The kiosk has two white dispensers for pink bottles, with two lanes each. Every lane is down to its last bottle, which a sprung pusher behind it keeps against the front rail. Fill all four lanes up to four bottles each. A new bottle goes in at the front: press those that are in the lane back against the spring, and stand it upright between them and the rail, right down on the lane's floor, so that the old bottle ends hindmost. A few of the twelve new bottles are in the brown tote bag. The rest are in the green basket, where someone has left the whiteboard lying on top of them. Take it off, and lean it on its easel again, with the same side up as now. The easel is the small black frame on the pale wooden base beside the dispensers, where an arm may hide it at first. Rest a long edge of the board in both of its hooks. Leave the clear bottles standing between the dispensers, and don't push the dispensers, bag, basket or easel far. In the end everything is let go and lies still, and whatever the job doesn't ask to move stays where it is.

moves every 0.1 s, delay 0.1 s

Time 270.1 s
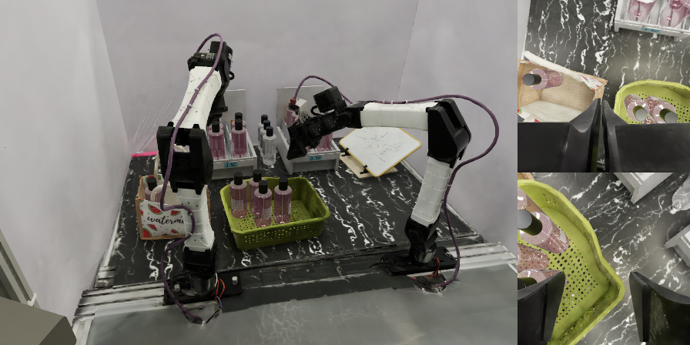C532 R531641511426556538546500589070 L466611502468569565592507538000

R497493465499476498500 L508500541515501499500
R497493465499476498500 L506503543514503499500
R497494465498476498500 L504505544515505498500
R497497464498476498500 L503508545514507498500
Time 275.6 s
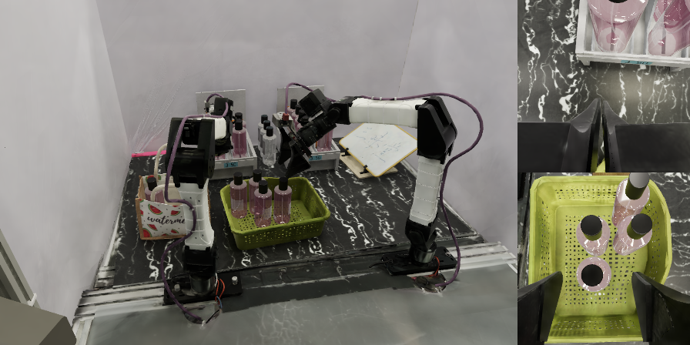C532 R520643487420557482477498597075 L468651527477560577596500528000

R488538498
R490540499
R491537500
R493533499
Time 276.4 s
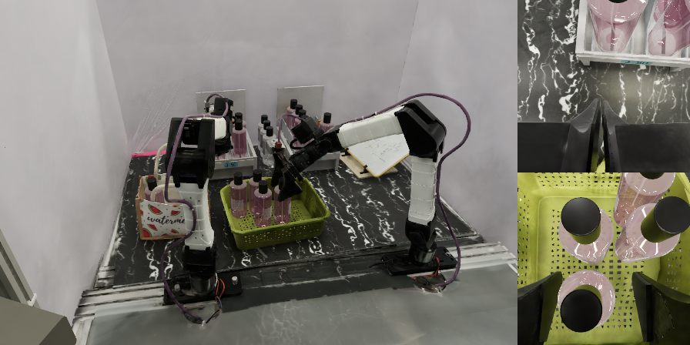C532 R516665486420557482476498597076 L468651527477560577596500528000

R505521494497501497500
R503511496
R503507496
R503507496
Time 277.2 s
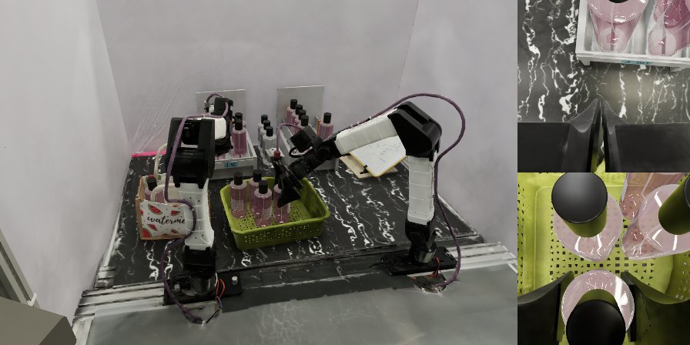C532 R516670485421558481477500597051 L468651527477560577596500528000

R504506497499500498460
R505506497499500498460
R505506497
R505506497
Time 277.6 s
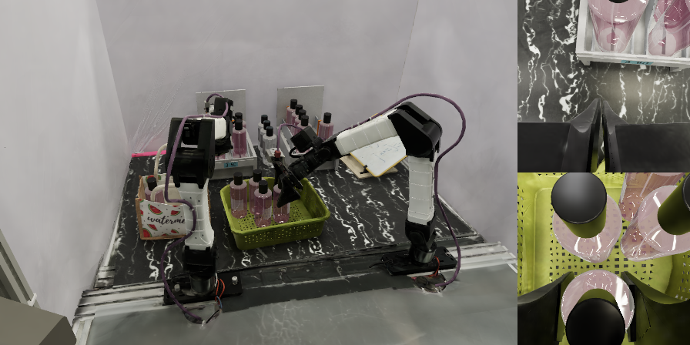C532 R516670485420557481477499597051 L468651527477560577596501528000

R504506497
R504506497499500497490
R504495497499500497490
R504484497499500497490
R504469497498500497490
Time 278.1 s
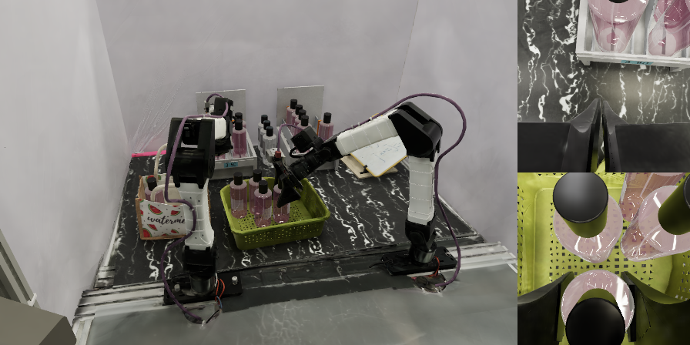C532 R516670485420557481477499597051 L468651527477560577596501528000

R503454499
R500440500
R495440503502500505490
R491428507505500509490
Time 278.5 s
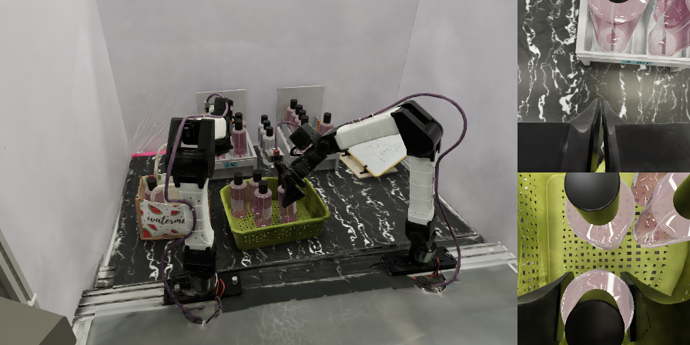C532 R520669483427565478478508597051 L468651527477560577596501528000

R491423508506501511490
R489429509507500512490
R489427510507501513490
R491435509507501513490
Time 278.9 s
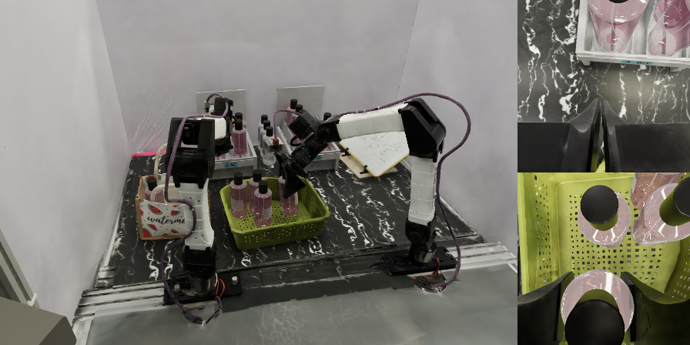C532 R521660483428566478478509597051 L468651527477560577596501528000

R494437512506502512490
R496438514507503513490
R498439515507504513490
R498440516508505514490
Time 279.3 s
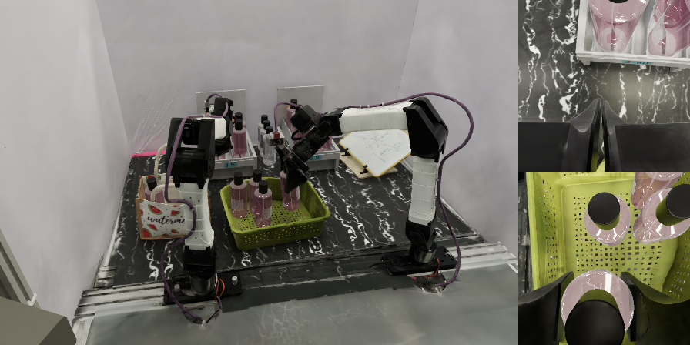C532 R522656483429567478480510597051 L468651527477560577596501528000

R496442515508504514490
R494443514508503514490
R493444514508503513490
R494444515508503513490
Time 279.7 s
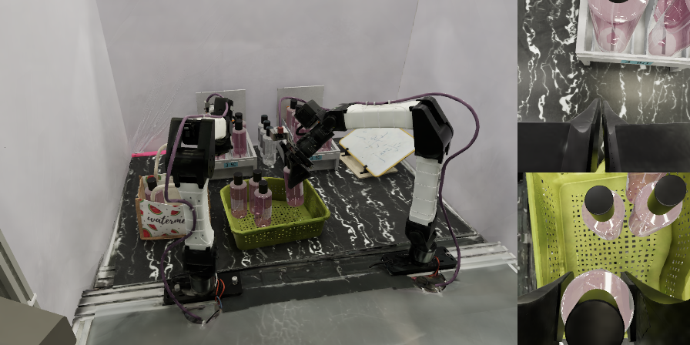C532 R524652484428567481483510598051 L468651527477560577596501528000

R494444515508503514490
R493446513508503514490
R492448511508502514490
R490450510508501514490
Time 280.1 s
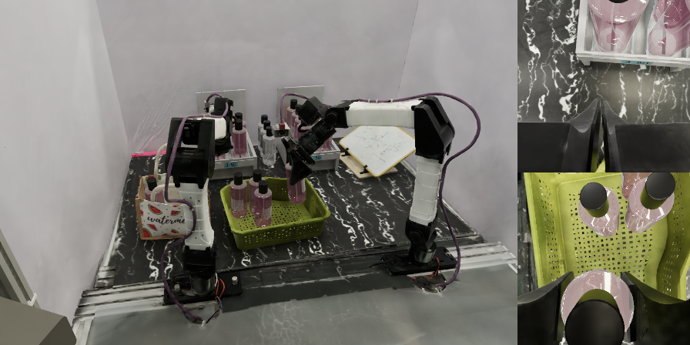C532 R526651485428567483486510598051 L468651527477560577596501528000

R489451510508500514490
R489451510509500514490
R488451511509500515490
R489454510508500514490
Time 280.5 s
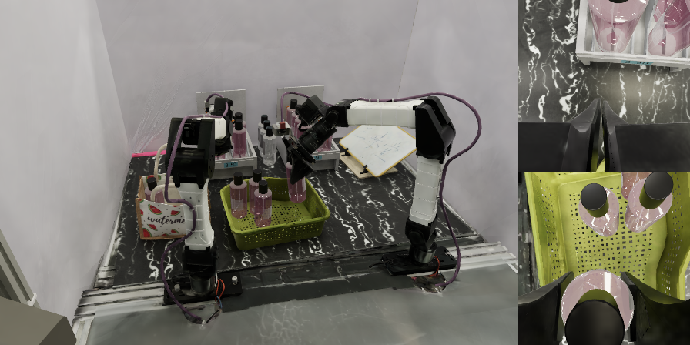C532 R526649486427567484486509599051 L468651527477560577596501528000

R490465507506500511490
R491480504504499508490
R493495501501499503490
R496504499
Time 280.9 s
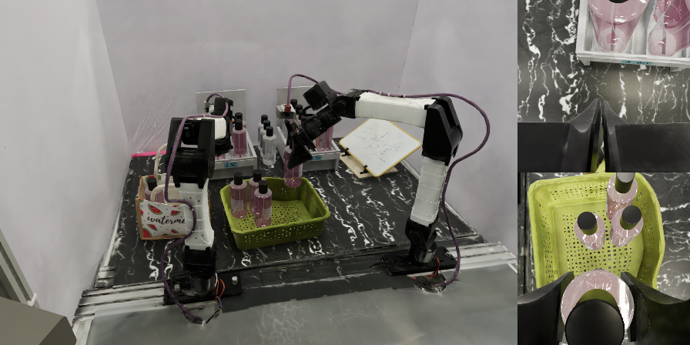C532 R524637488420559489487500599051 L468651527477560577596501528000

R498506499
R499506499
R499506500
R499506500
R500506501
R500506501
R500505501
R500504499
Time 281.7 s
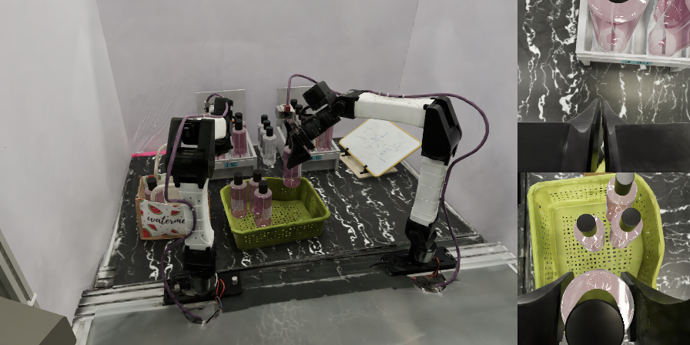C532 R523637489420559489487500599051 L468651527477560577596501528000

R501502499
hold
hold
hold
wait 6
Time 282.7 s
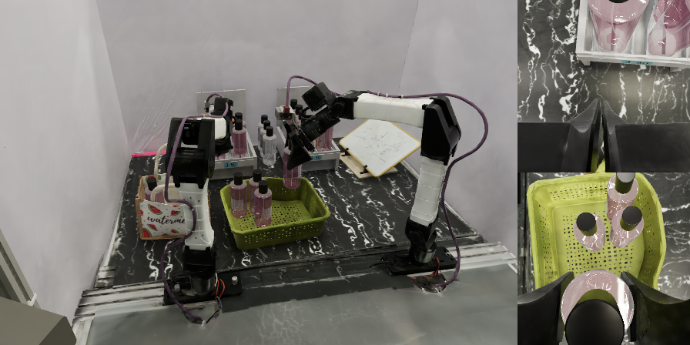C532 R523638489420559489487501599051 L468651527477560577596501528000

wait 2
R512495509500505501490
R524490517500510500490
R533486522500514500490
R538481529501518501490
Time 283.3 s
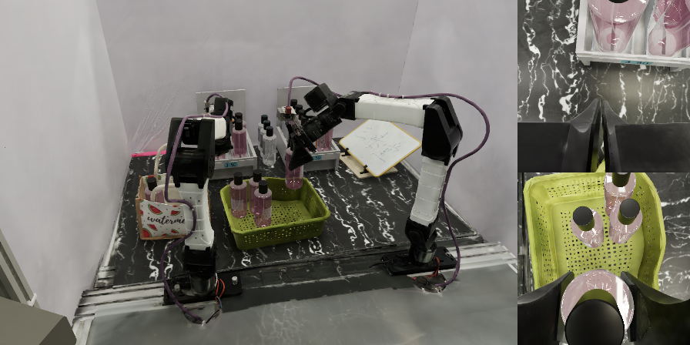C532 R526639491420559491491502600051 L468651527477560577596501528000

R539483529501519500490
R535490526500518499490
R532496530499520498490 L499497491500497500515
R530500533498521498490 L498495482500495500515
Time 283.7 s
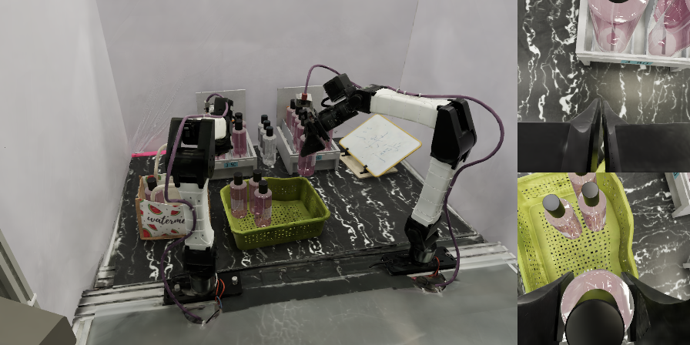C532 R537633500418557507508500600051 L468651527477560577596501528000

R526500531499519498490 L497493478500493500514
R521499532500519499490 L495492464499490500516
R517497532502518500490 L495493455498487500515
R515497534502519501490 L494497447496485500511
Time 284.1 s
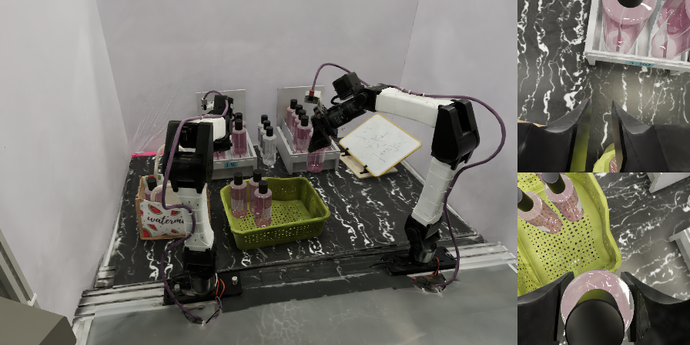C532 R544634509422559519526503597051 L467646523472556578594499534024

R512497529503515501490 L493501456495487500500
R511498531503516501490 L489502455495485501513
R509499532503517501490 L486505453494484501513
R510500535502520501490 L484506446493482501509
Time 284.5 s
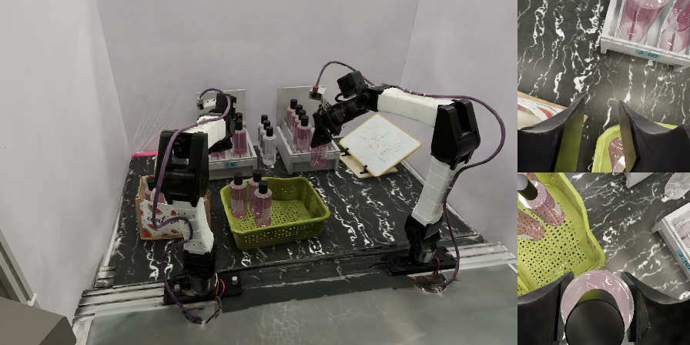C532 R548634516424558530538502592050 L466641512464555575589497545038

R512501538502522501490 L478503444494480501500
R513503539502523500490 L473502445494479501500
R512504536502522500490 L471505449493479501500
R513503534502523500490 L465509454492479502500
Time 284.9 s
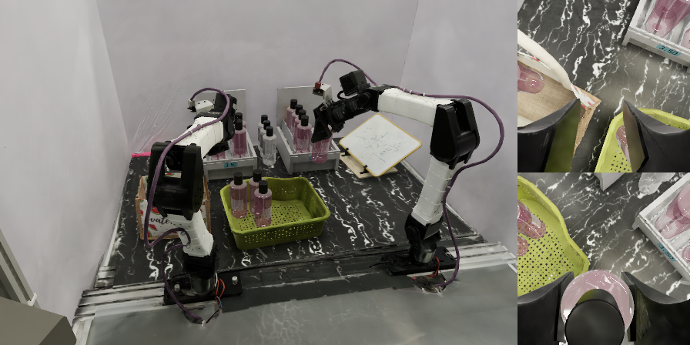C532 R551633523430557543553502585050 L462637500453555569581495559043

R515501533502524500490 L459510458492478502500
R515500531503523500490 L458509464492479502500
R516499531503524500490 L454509471493480502500
R516499531503524500490 L454509478493481501500
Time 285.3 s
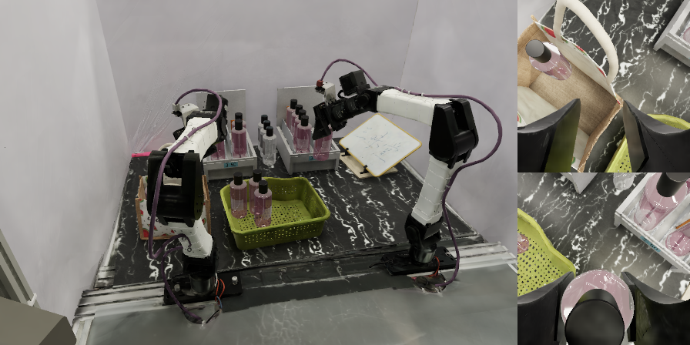C532 R554634529438557555567502574050 L451636491441557558568496573043

R516499531503524500490 L452508482494481501500
R517498531503524500490 L453508489494482501500
R517495531504524500490 L454509496495484500500
R517492531505524501490 L454507502496484500500
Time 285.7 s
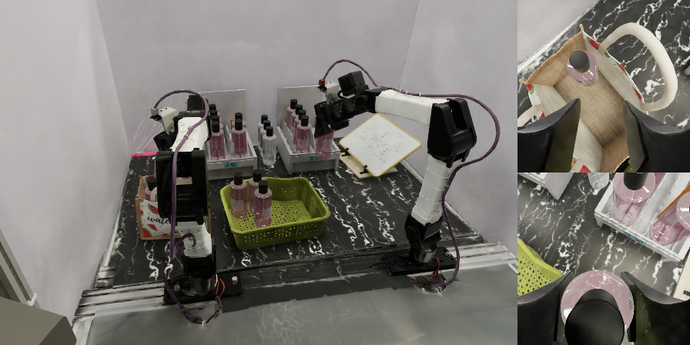C532 R557636534449558564579502561050 L436638487431558543552498586043

R519488534506527501490 L456512507497486500500
R520485536507529501490 L461515510498489501500
R517483533508525501490 L474514509498493501500
R518481533508524501490 L483515506498497501500
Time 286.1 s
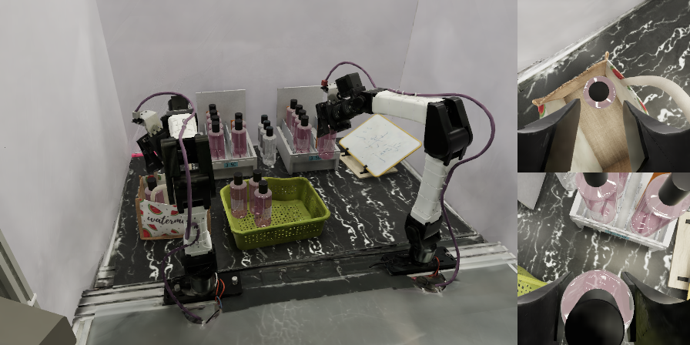C532 R561638539464559572590501544050 L423641488425559530537499593043

R519482533509524501490 L490516504
R516481530508520501490 L493515501
R516486527508517501490 L496518498495501499500
R516489525507513501490 L498517496494501499500
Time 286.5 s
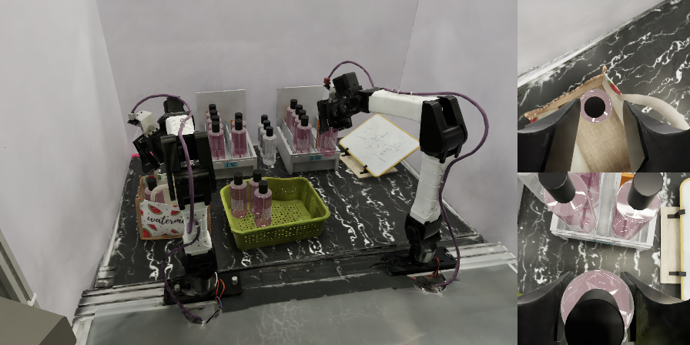C532 R565638544475558577595500530050 L420642491423556530534496594043

R516489524507511501490 L499516496494501499500
R514491523507510500490 L500516495494501499500
R512493520507508500490 L500516495493501498500
R510495518506507499490 L500514495494501498500
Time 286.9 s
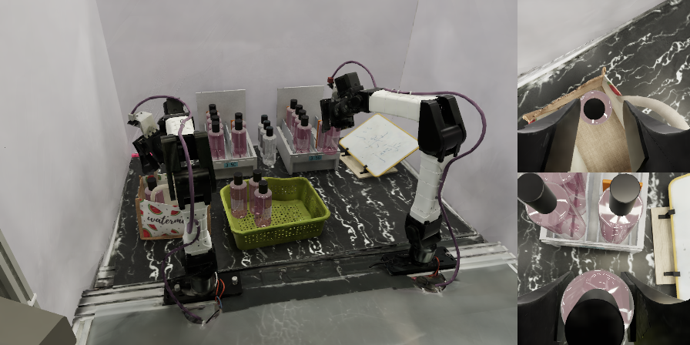C532 R568638547479557579597501525050 L419643491423556530535497594043

R510496517506507499490 L500509497496501499500
R511500516505506499490 L501505497497501499500
R511502515504506499490 L502502498
R510502513504505498490
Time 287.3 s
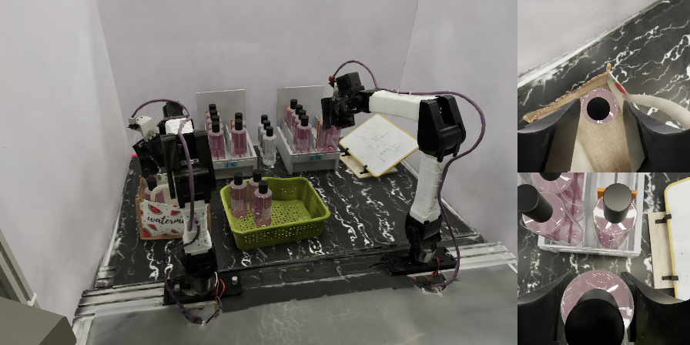C532 R569638549480555581597501523050 L419646490424558528535501594043

R508500511504505498490
R505498510504504498490
R505497510504504498490
R505497510504504498490
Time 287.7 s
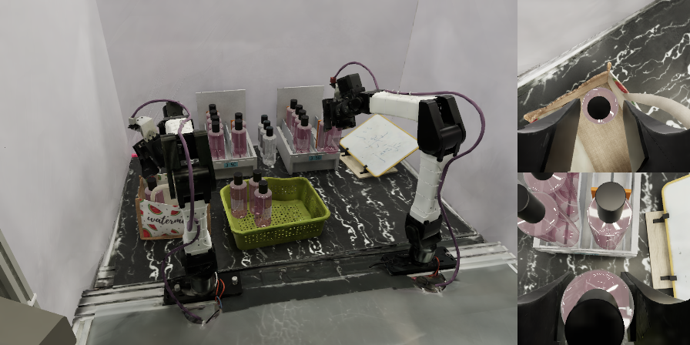C532 R570639550481555581597501522050 L419646489424559528535501594043

R505497510503504498490
R505497509503504498490 L500498501
R505497507502503498490 L500498501
R504495505503502499490 L500498501
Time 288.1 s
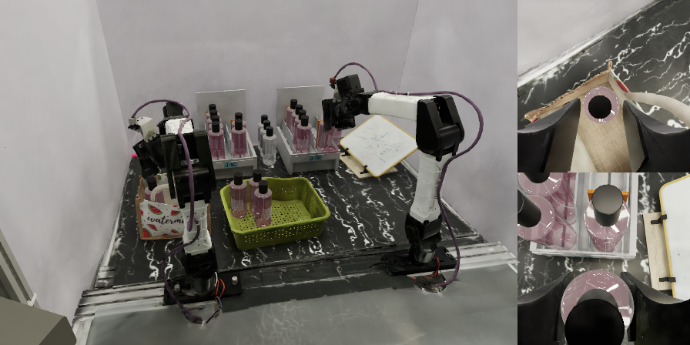C532 R570640551483555582598500521050 L419646489424559528535502594043

R502492503 L500498501
R501493502 L500498501
R500495500 L500498501
R500496499 L500498501
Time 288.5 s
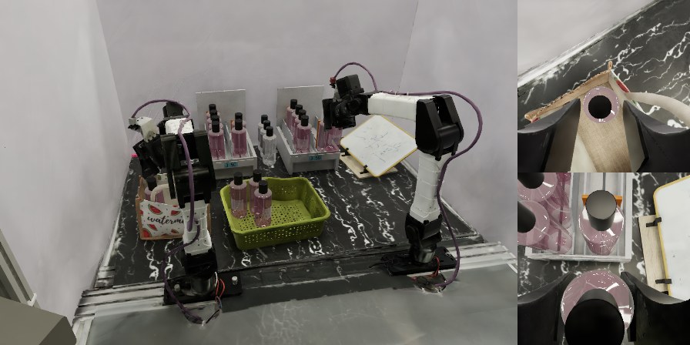C532 R571639552485553583598499519050 L419646489424559528535502594043

R500496499 L500498501
R500496499 L500498501
R500496499 L499498501
R499496499 L499498501
R499497499 L499498501
R499497499 L500498501
R499496499 L500498501
R499497499 L500498501
R499497499 L500498501
R499496503 L500498501
R498496508
R496496517500501501490
R495499524
R495510527497502499490
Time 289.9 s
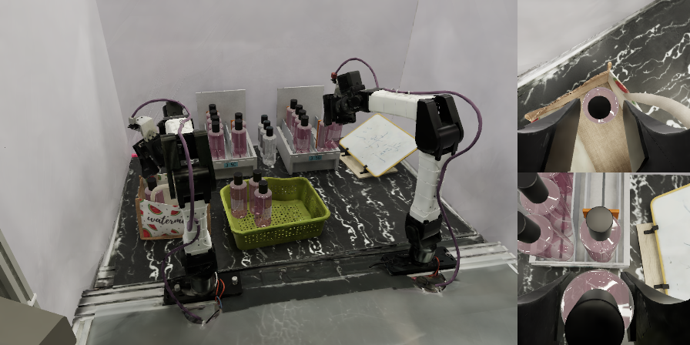C532 R571634555484549586598500518050 L419646489424559528535501594043

R497522525494502498490
R498527523494501498490
R499524526496502499490
R499523528
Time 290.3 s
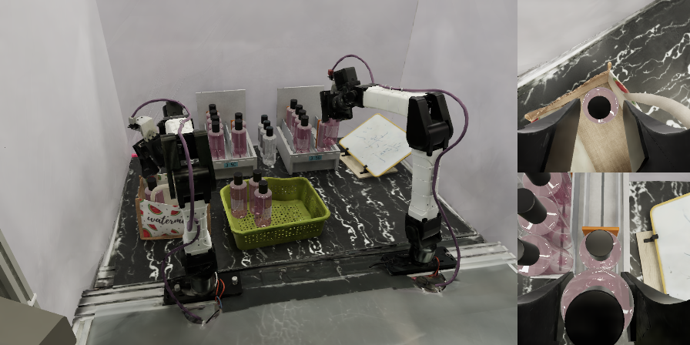C532 R570636561486552584599499517051 L419646489424559528535501594043

R498523529
R497525531
R495526532500502500490
R494522536
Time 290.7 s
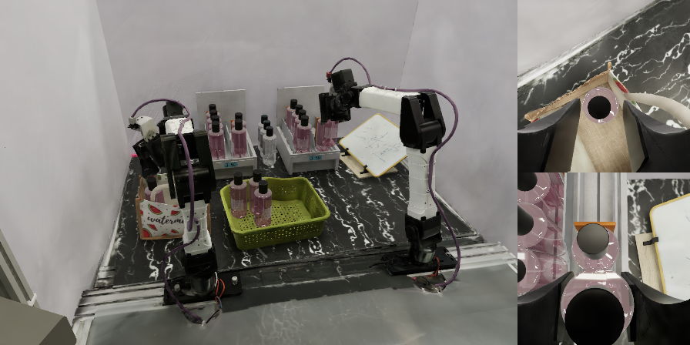C532 R570640566488554583599499516050 L419646489424559528535501594043

R493519537
R494517537 L500503499
R494518535 L500506498
R495520529 L501512497
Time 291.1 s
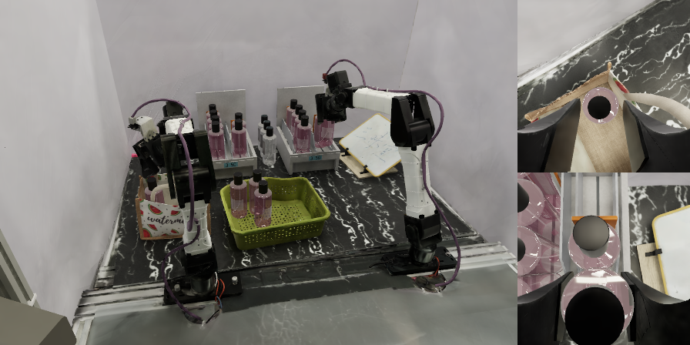C532 R568643574488554584599499515050 L419646489424559528535501594043

R495523524 L501518497
R497525514 L501524496
R497525508 L501526497
R498523501 L500522499
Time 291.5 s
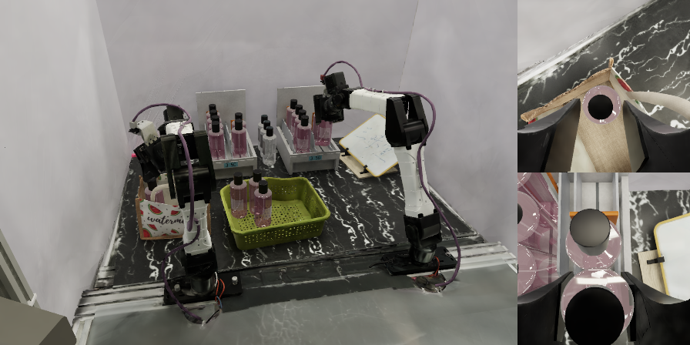C532 R568646578489554584599499514050 L420650489424560527535502593043

R498523497500499501490 L500517500
R499519493 L500514500
R499509491500499501490 L500514500
R498502492 L500513499
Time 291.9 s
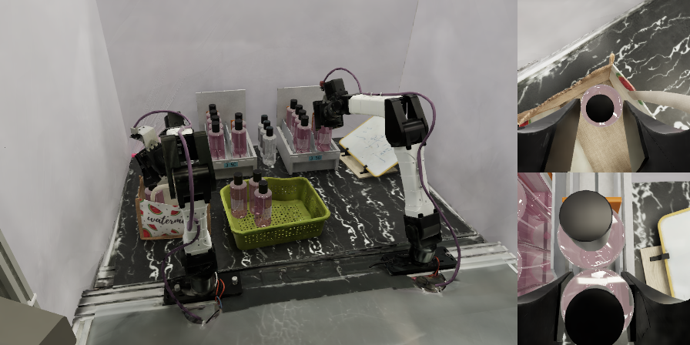C532 R568652577489555583599498514050 L419654489424559528535502594043

R499499490 L500514498
R499499490 L501515498
R500499489500500501490 L501516498
R501499492 L501514498
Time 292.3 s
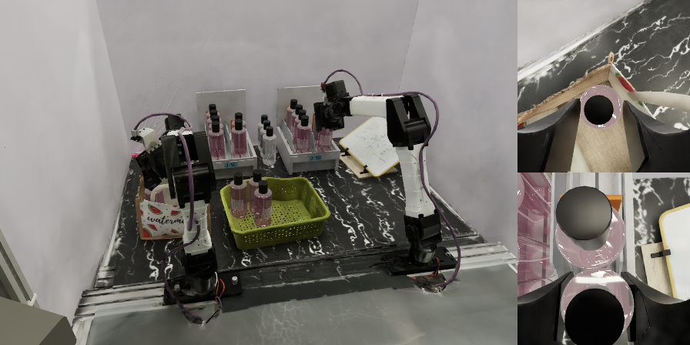C532 R568652576488555583599499515050 L419655489424559528535501594043

R500499494 L500512498
R500500495 L500511497
R500500494 L501511497
R500500495 L501512496
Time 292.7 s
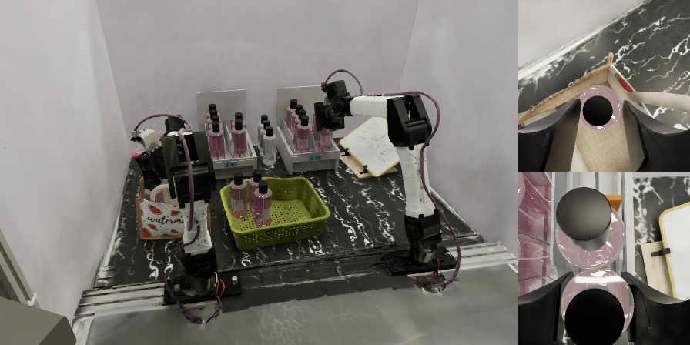C532 R568652575488555583599499515050 L419656489424558529535500594043

R500500495 L501511497
R500499496 L501510497
R499500497 L501505499
L500502500
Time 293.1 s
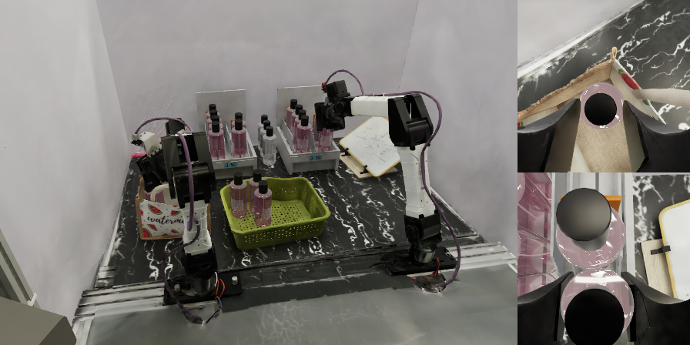C532 R569652574488555583599499515050 L420658488424559528535501594043

hold
hold
hold
hold
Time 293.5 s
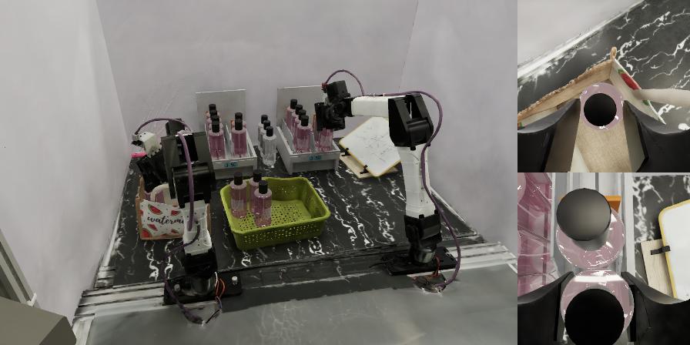C532 R569652574488555583599499515050 L420658489424559528535501594043

hold
hold
hold
L500501500500500500460
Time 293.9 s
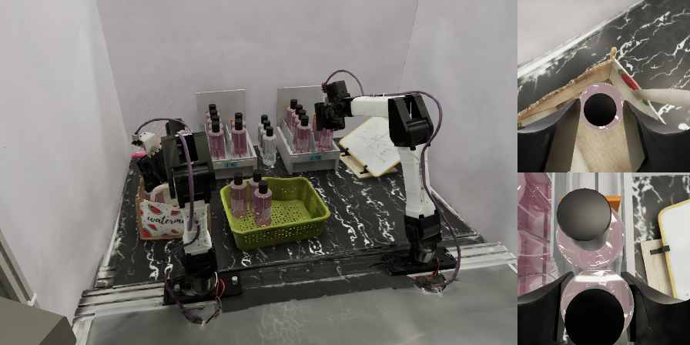C532 R569652574489554583599499514050 L420658489424559528535501594043

L500501500500500500460
L500501500500500500472
L500501498499500500474
L500501498499500500474
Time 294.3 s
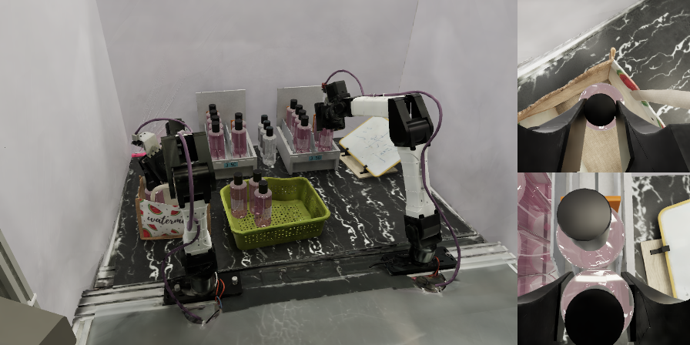C532 R569652574489554583599499514050 L420658489424558529535500594027

L500501498499500500474
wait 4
L503490497
L506479495
L509455493
L510432491
L509411494503499501490
L504422498508499503490
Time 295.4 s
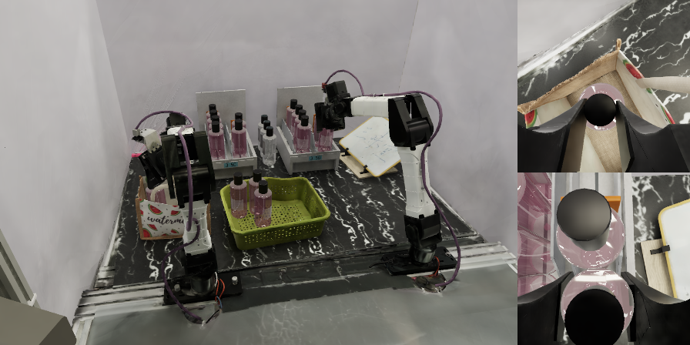C532 R569652574489554583599499514050 L422652486426563525536506593027

L504423494507498503490
L507428489504498503490
L509417489503499503490
L517420490505502503490
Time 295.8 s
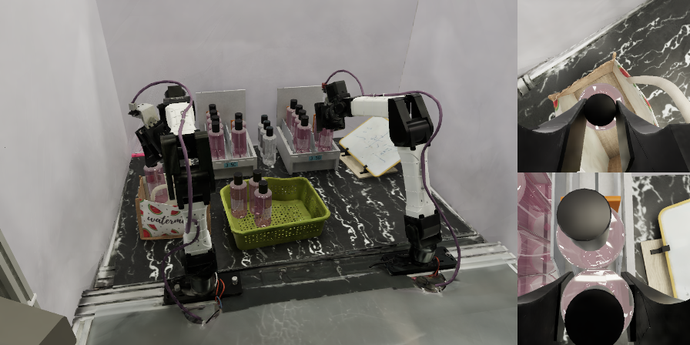C532 R569652574489554583599499514050 L424632486426562527537503593027

L524433485503505503490
L534456482501509503490
L539469482500512503490
L537474485503512503490
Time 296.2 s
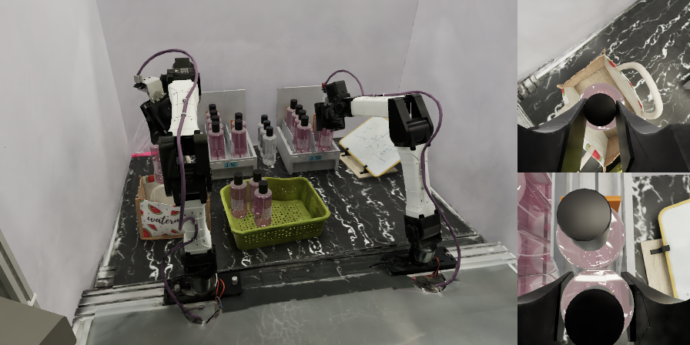C532 R569652574489554583599499514050 L433616485430562535546503589027

L536468488506512503490
L535463493509512503490
L534462497510512503490
L534463504510512503490
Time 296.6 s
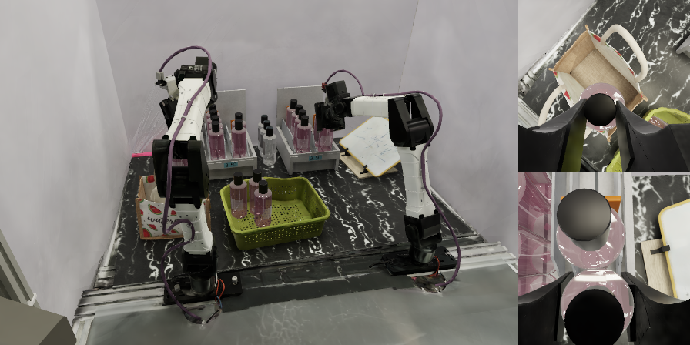C532 R568652574489554583599499514050 L448613483438564545562506578027

L532465509509511503490
L529465513509510502490
L527472522508509502490
L526478528507508502490
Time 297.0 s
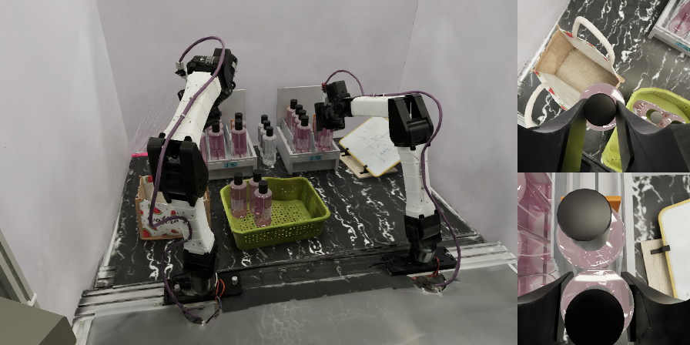C532 R568652574489554583599499514050 L460608486446563556574504567027

L521481526507507502490
L518486531508506501490
L515489535509505500490
L512488535510504500490
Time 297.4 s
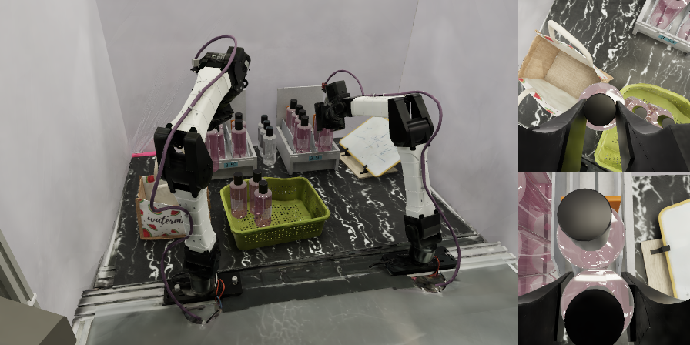C532 R568652574489555583599499514050 L467609493450564559579506561027

L512496540510503499490
L510502542510502499490
L508507544510502499490
L505512546509500499490
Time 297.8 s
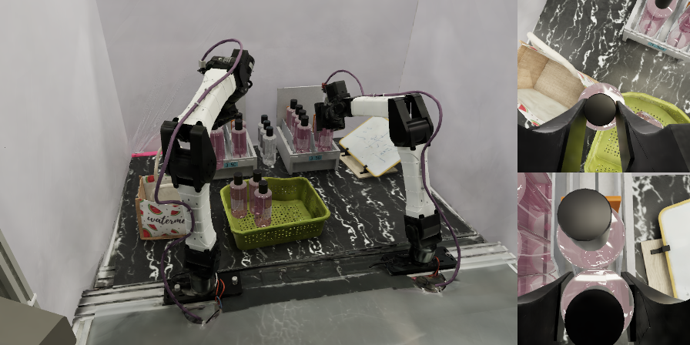C532 R568652574489555583599499514050 L470613502451563560580506559027

L504513548509500498490
L501512549509498498490
L500504539510499498490
L501505537510499499490
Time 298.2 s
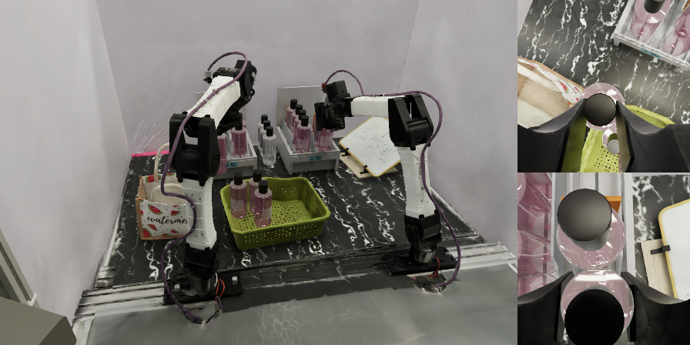C532 R568652574488555583599499514050 L471623512450563559580507560027

L501508536510499499490
L500512539510499499490
L499520537509498499490
L499524532509499499490
